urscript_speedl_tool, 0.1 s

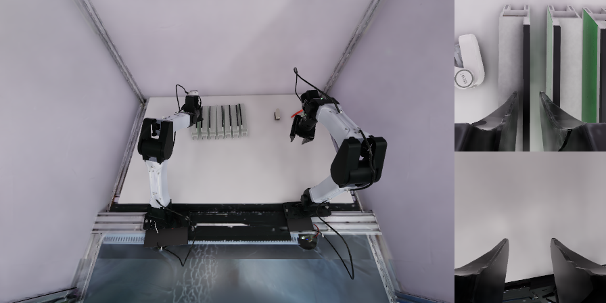R 311 713 463, 7 97 24, 96 0 -28, 45. L -199 797 688, -5 62 78, 100 0 7, 19. Camera 852, -3 87 49, 100 3 0

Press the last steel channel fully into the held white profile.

speedl(in_tool([0.000, 0.000, 0.000, 0.00, 0.00, 0.00]), a=5) # right
rq_move(131) # right
speedl(in_tool([0.179, 0.009, -0.112, -0.04, 0.33, -0.08]), a=5) # left
rq_move(202) # left
